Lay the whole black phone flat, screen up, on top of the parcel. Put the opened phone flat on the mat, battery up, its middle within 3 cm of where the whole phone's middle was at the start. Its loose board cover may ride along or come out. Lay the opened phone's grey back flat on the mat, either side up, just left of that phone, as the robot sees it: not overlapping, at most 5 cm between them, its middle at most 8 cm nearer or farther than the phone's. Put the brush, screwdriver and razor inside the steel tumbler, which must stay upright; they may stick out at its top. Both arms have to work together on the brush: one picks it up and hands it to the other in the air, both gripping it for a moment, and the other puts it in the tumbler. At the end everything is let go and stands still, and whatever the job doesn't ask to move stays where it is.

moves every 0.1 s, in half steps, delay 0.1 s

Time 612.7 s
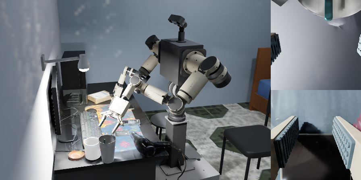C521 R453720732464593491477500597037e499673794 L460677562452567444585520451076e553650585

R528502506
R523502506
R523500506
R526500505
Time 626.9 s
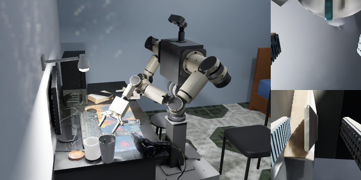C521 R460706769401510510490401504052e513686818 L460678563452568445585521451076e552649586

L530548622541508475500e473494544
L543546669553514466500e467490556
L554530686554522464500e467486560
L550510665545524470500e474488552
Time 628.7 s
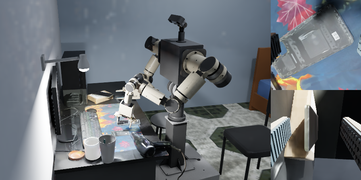C521 R460706769401510510490401504052e513686818 L482710642488591540594524475076e551658599

L540532606557464467500e537542492
L531518584548468468500e530534494
L519508558535474474500e523524496
L512504532520484486500e514514497
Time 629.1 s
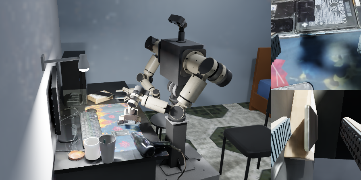C521 R460706769401510510490401504052e513686818 L489715663492571570600505506076e558666598

L505502510507494494500e506506500
hold
hold
hold
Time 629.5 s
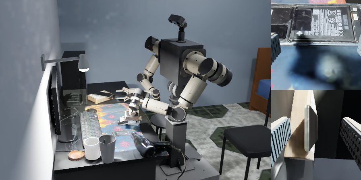C521 R460706769401510510490401504052e513686818 L490716666492567574599500511076e559667597

hold
L499512502
L501524504
L502528507
L501524504
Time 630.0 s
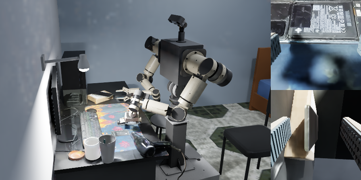C521 R460706769401510510490401504052e513686818 L490719667492567574599500511076e560668598

L499518502
L499510508
L499502515
L499500515
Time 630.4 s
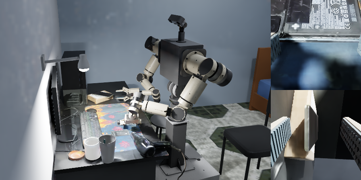C521 R460706769401510510490401504052e513686818 L490722668492567574599500511076e560669600

L500500513
L499500519502496501500
L499500525504490501500
L500502528506488502500
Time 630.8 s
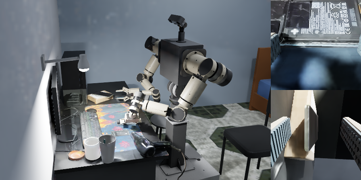C521 R460706769401510510490401504052e513686818 L489722672490566574599500514076e561670601

L500502528506488500500
L500502528504488499500
L500500523504492499500
L500500523504492501500
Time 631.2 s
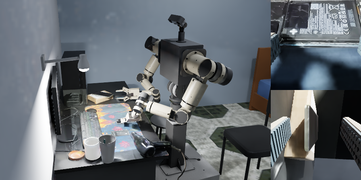C521 R460706769401510510490401504052e513686818 L489722677483563576597500522076e566676604

L495500526504490501500
L496500528506490502500
L496500528506490502500
L498502529504490499500
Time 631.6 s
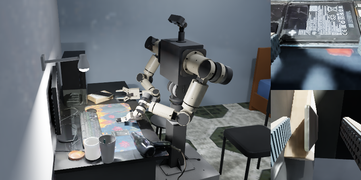C521 R460706769401510510490401504052e513686818 L488721682477561576596501529076e569679606

L499500521504492499500
L497500520504492501500
L493500525504492501500
L493500530504492501500
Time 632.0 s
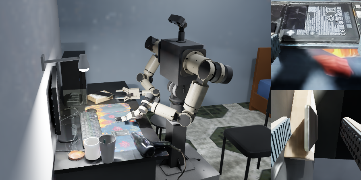C521 R460706769401510510490401504052e513686818 L487721688470558576593500536076e572682611

L492500527504492501500
L492500527506492502500
L494500521504494501500
L494500521502494501500
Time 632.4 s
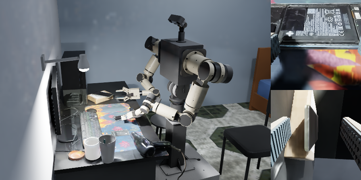C521 R460706769401510510490401504052e513686818 L485721693465555576591500542076e575685616

L491500524504494501500
L490500526504494501500
L490500526504494501500
L490500528504494501500
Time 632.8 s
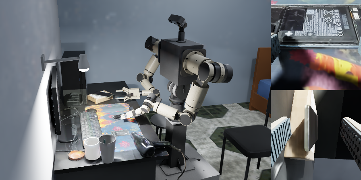C521 R460706769401510510490401504052e513686818 L483721698460553575589500546077e576686620

L492500521502494501500
L492500521504496501500
L489500524504496501500e495498502
L487500525502496501500e493496502
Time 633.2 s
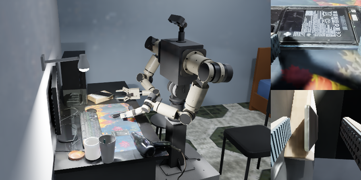C521 R460706769401510510490401504052e513686818 L480721703457550575587500550077e577686625

L489502524502496501500
L489500526504494501500
L491500520
L491500520502498501500e491496497
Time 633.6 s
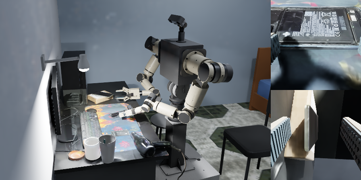C521 R460706769401510510490401504052e513686818 L478721708454548574585500553077e576685627

L487500523503496503500e487494495
L487500523
L487500523502498501500
L485498524504496501500
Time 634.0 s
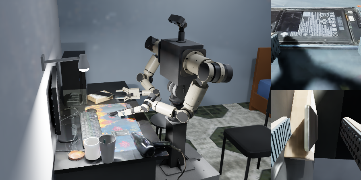C521 R460706769401510510490401504052e513686818 L475721713451546574584500555077e573684628

L489500517
L489500517e484490498
L484500522501500503500e479488499
L484500522501498503500
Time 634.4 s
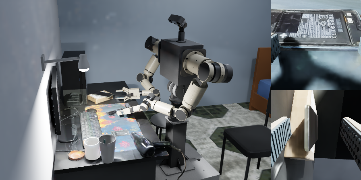C521 R460706769401510510490401504052e513686818 L472721717450545574583500556077e571683631

L485500522
L487500525504498501500
L489498517
L488500517e477484498
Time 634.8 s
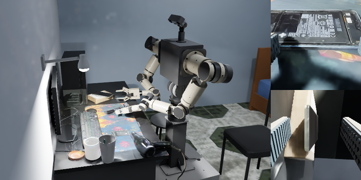C521 R460706769401510510490401504052e513686818 L469721722448543574582500558077e568680634

L484500522e472480500
L484500522501502503500
L485498522
L486500520
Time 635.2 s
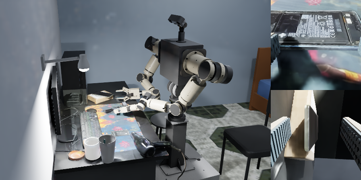C521 R460706769401510510490401504052e513686818 L466721726448541575582500557077e563676635

L489500517
L493498506
hold
L503488497
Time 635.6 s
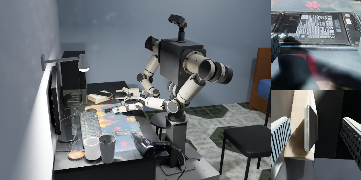C521 R460706769401510510490401504052e513686818 L464721729448541575582500557077e560673638

L505478493
L505476491
L505476491
L507476492
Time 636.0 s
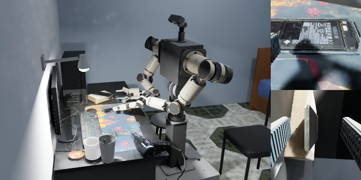C521 R460706769401510510490401504052e513686818 L465716728448541575582500557077e562675636

L507476492
L505476493
L503484497
L501494498
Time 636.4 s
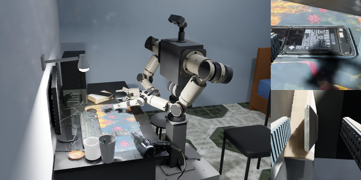C521 R460706769401510510490401504052e513686818 L466711726448541575582500557077e564677635

Le497500490
hold
hold
hold
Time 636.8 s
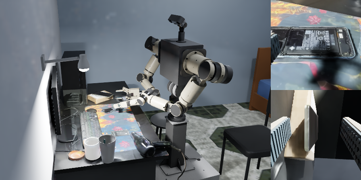C521 R460706769401510510490401504052e513686818 L466711726448541575582500557077e564677634

hold
L497508480501498498500e504504489
L489520426496494492500e505510457
L482530357492488486500e506510419
L479524301488482485500e511508387
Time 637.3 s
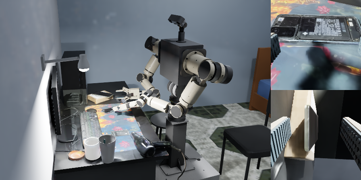C521 R460706769401510510490401504052e513686818 L465714714447545572580497560077e565678627

L481504265485480484500e515496367
L490480254484480486500e518482362
L502456262484480490500e523470366
L513444294483482494500e526464382
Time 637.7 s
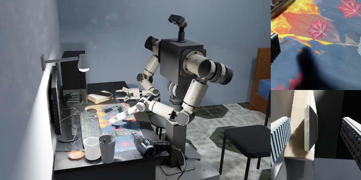C521 R460706769401510510490401504052e513686818 L462713665444558559570495571077e568677601

L516446344486488497500e522464410
L512464409492494499500e513476447
L504486465e505490481
L499498496
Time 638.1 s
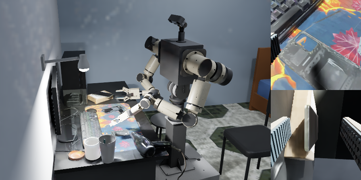C521 R460706769401510510490401504052e513686818 L465704637441564550565500576077e572671584

L500500500
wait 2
L497534501e505510508
L495602502e516528525
L499616502501498498500e519532528
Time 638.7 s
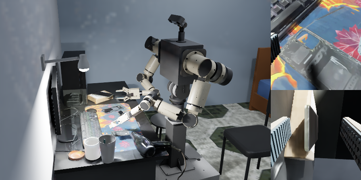C521 R460706769401510510490401504052e513686818 L465710637441564549564500576077e573672585

L504558501e510516514
L502512501
hold
hold
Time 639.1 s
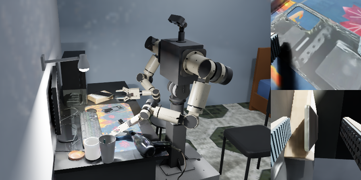C521 R460706769401510510490401504052e513686818 L465721637441564549564499577077e575675588

hold
L500500500499500502495
L500500500499500502495
L502500501500500500495
L500500500500500500495
L500500500500500500495
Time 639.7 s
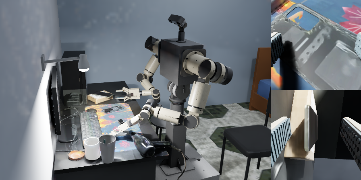C521 R460706769401510510490401504052e513686818 L465721637441564549564500577071e575676588

L500500500500500500495
L500500500500500500495
L500500500500500500495
L500500500500500500495
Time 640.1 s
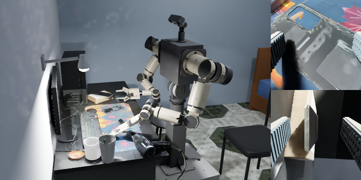C521 R460706769401510510490401504052e513686818 L465721637441564549564500577067e575676588

L500500500500500500495
L500500500500500500508
hold
hold
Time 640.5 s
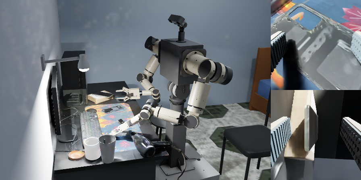C521 R460706769401510510490401504052e513686818 L465721637441564549564500577066e575676588

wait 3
L500502500
hold
L500502513
L502502524
L503500527
L501500526
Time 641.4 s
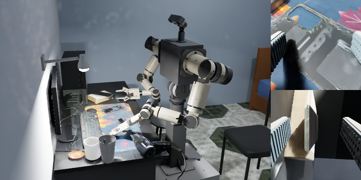C521 R460706769401510510490401504052e513686818 L464721640440564549564500577066e575677590

L500500528501500503500
L501502526
L503502527
L502500529502502501500
